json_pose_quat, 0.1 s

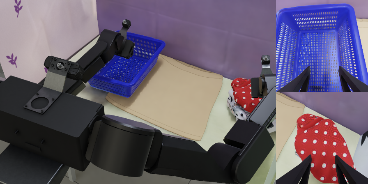R 723 -449 168, 65 15 -75, 34 -93 11, 45. L 746 101 158, 64 -3 -77, -5 -100 -1, 53. Base. Camera -347 -442 1027, 68 30 -66, 41 -91 0
{"right": {"position": [0.723, -0.449, 0.168], "rotation": [0.010, -0.917, -0.180, -0.357], "gripper": 0.045}, "left": {"position": [0.746, 0.101, 0.158], "rotation": [0.004, 0.941, -0.027, 0.338], "gripper": 0.053}, "base": [0.000, 0.000, 0.000]}

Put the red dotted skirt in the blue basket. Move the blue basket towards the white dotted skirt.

{"right": {"rotation": [0.011, -0.917, -0.180, -0.357], "gripper": 0.046}, "left": {"position": [0.750, 0.134, 0.161], "rotation": [0.024, 0.941, -0.017, 0.337], "gripper": 0.054}}
